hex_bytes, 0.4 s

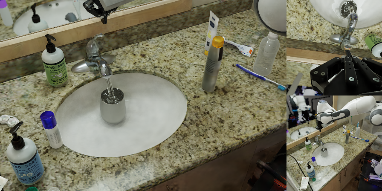R -117 558 880, -13 96 23, -83 2 -56, 0. Camera 771, 0 71 71, 100 0 0

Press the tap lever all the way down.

8078018037F67FE7FBFFF
